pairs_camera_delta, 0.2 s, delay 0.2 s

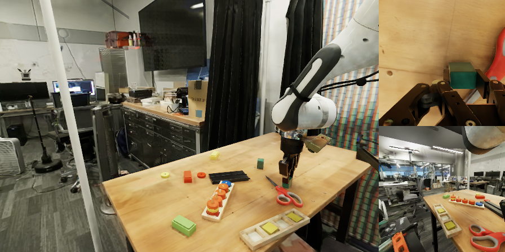R 372 199 749, 3 97 24, -73 19 -66, 32. Camera 418, -3 -97 -24

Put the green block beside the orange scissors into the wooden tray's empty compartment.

position x=-2 y=-11 z=-4 rotation rx=+0.0 ry=+0.2 rz=+0.0 grip=-32
